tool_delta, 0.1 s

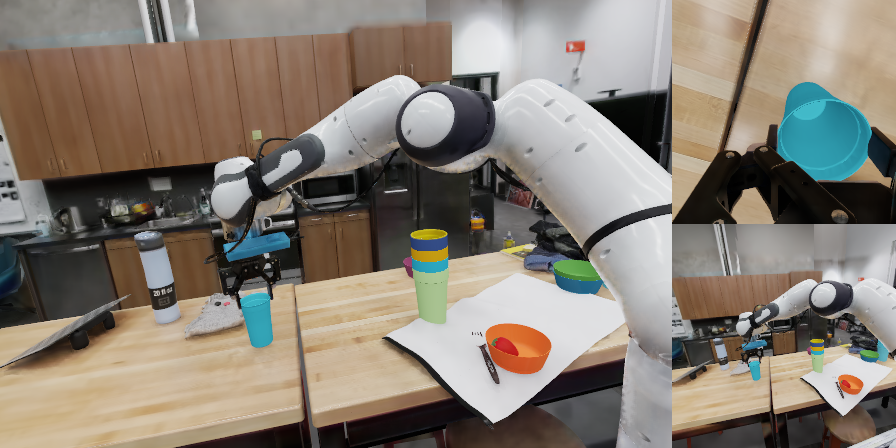R -233 359 759, 1 100 -2, -89 0 -46, 74. Camera 479, -2 24 97, 99 10 0

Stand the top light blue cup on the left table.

R491504508500498500460
